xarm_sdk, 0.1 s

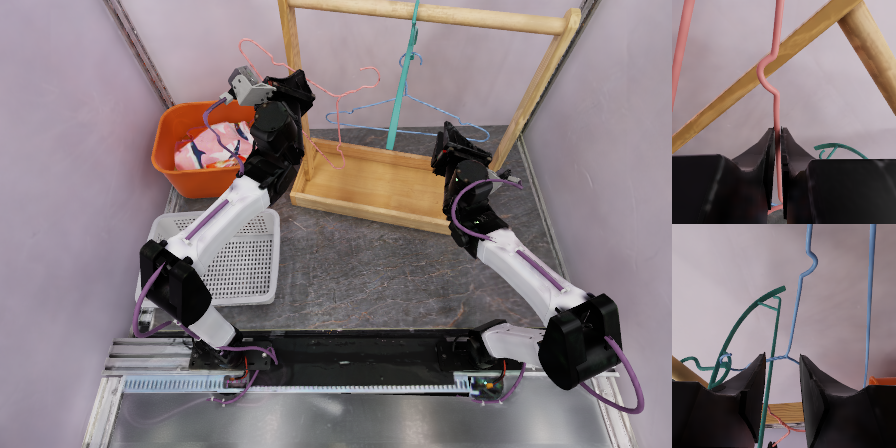R 405 -210 349, 98 -21 0, 5 24 -97, 28. L 468 113 457, 97 12 20, -9 -62 78, 4. Camera -175 10 956, 50 3 -86, 1 -100 -3
right.set_servo_cartesian([405.4, -210.3, 348.8, -89.9, 14.3, -102.4])
right.set_gripper_position(278)
left.set_servo_cartesian([468.2, 112.5, 457.2, 75.3, -36.3, 105.9])
left.set_gripper_position(44)

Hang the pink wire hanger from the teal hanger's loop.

right.set_servo_cartesian([394.0, -219.3, 344.4, -90.9, 13.8, -102.6])
right.set_gripper_position(275)
left.set_servo_cartesian([468.2, 112.6, 457.2, 75.3, -36.3, 105.9])
left.set_gripper_position(0)
